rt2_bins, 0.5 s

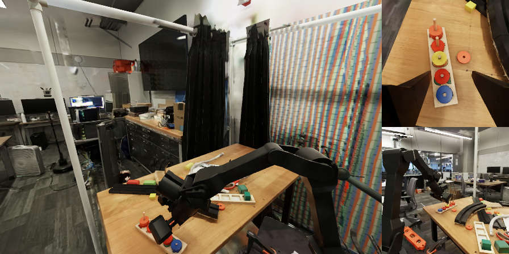R 410 206 82, 58 1 -82, 2 -100 1, 66. Camera 49 460 524, 69 -68 -24, -71 -71 -2

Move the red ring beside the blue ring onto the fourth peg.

0 131 141 111 128 131 128 58
